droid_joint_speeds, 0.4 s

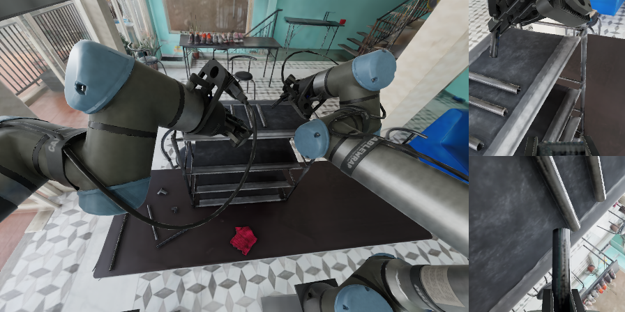R joints -69 -82 -106 -30 83 -122, 619 -276 640, 76 21 -62, 33 70 63, 15. L joints -110 -76 -106 -43 61 34, 402 -79 676, 41 -69 -60, -89 -44 -11, 36. Camera 75 1 952, 64 -12 -76, -12 -99 6

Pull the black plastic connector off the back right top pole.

[0.10, -0.08, 0.22, -0.55, -0.19, 2.00, 1.00, -0.09, -0.05, -0.33, -0.09, 0.25, 0.37, 1.00]
